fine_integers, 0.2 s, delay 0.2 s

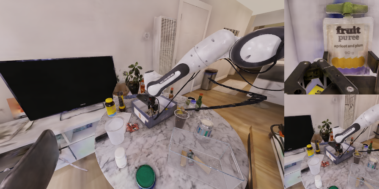R 734 42 55, -3 -8 -100, 98 -18 -1, 67. Camera 331 530 527, 65 -61 -44, -69 -72 -3
73413,4244,5503,23754,19789,-1156,6713

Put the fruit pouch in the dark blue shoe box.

74085,3831,5123,23545,19246,-1501,2765
